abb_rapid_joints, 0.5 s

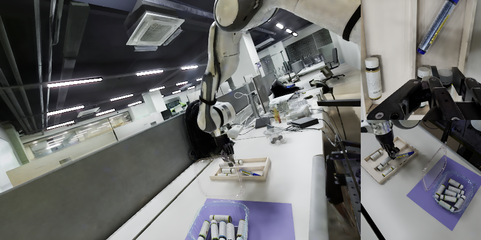R joints -9 32 -8 -118 11 148 -32, 558 -182 74, -1 0 -100, -9 100 0, 21. Camera 138 466 434, 71 -70 -6, -67 -64 -38
MoveAbsJ [-9.3,32.0,-8.1,-117.7,10.9,148.3,-31.9], vmax, fine, tool0;
g_MoveTo 20.9;

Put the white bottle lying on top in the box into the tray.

MoveAbsJ [-10.2,39.4,-6.7,-114.7,12.2,153.0,-32.4], vmax, fine, tool0;
g_MoveTo 0.0;
